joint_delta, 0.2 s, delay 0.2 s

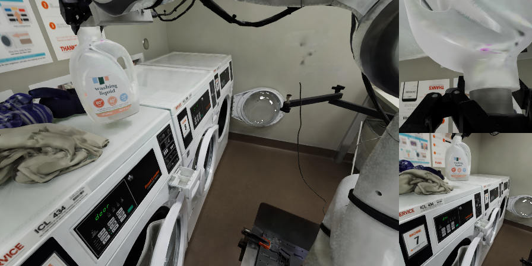R joints -7 0 4 -91 -9 142 12, 727 -58 318, 77 -15 -62, 19 98 0, 56. Camera 189 318 349, 39 -75 -53, -89 -46 0

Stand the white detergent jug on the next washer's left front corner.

R468526469534579498399460
